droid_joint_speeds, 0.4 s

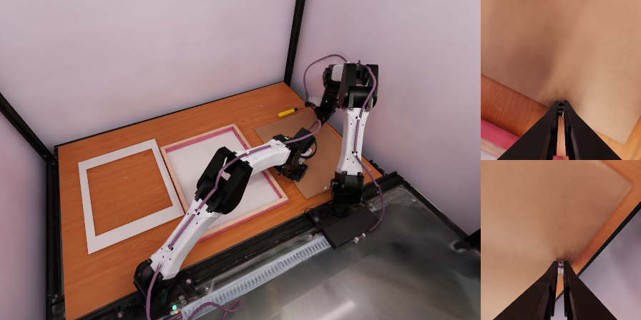R joints -31 133 104 -61 0 -56, 379 -532 16, 0 1 -100, 42 -91 -1, 7. L joints -72 147 124 -43 -4 -6, 192 -252 17, 18 -36 -91, -90 -43 -1, 7. Camera -250 178 782, 59 -29 -76, -44 -90 0

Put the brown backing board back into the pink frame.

[0.05, -0.11, 0.14, -0.24, 0.01, 0.05, 1.00, 0.01, -0.16, 0.02, -0.16, -0.01, 0.01, 1.00]
